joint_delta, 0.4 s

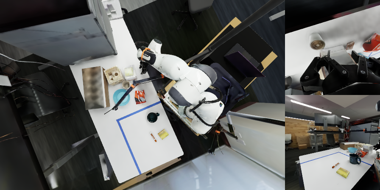R joints -80 39 -17 -108 57 124 -102, 591 40 86, -2 54 -84, -81 48 33, 71. Camera 377 223 1081, 3 -2 -100, -70 -71 0

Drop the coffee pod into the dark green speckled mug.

R500496494497496543437499
